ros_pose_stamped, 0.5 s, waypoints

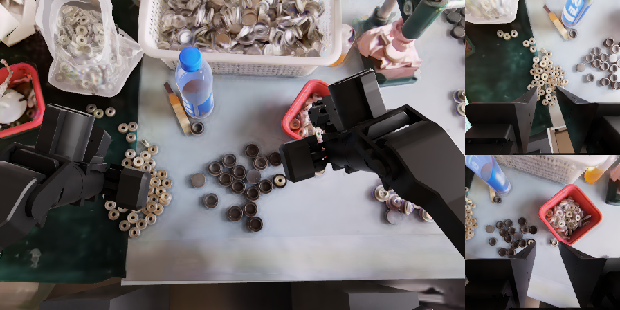R 331 -168 157, 33 15 -93, 28 -96 -6, 37. L 288 210 143, 29 -10 -95, -24 -97 3, 30. Camera 149 -3 741, 28 -1 -96, -2 -100 0
right_pose: {position: {x: 0.3310, y: -0.1678, z: 0.1568}, orientation: {x: -0.974, y: -0.133, z: -0.178, w: 0.053}}
right_gripper: {position: 0.0375}
left_pose: {position: {x: 0.2882, y: 0.2099, z: 0.1427}, orientation: {x: 0.981, y: -0.115, z: 0.151, w: 0.031}}
left_gripper: {position: 0.0296}

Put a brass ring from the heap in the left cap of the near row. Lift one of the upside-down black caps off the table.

right_pose: {position: {x: 0.3138, y: -0.0596, z: 0.0589}, orientation: {x: -0.977, y: -0.213, z: -0.003, w: 0.005}}
right_gripper: {position: 0.0370}
left_pose: {position: {x: 0.2535, y: 0.1610, z: 0.0578}, orientation: {x: 0.982, y: -0.187, z: 0.000, w: -0.003}}
left_gripper: {position: 0.0302}
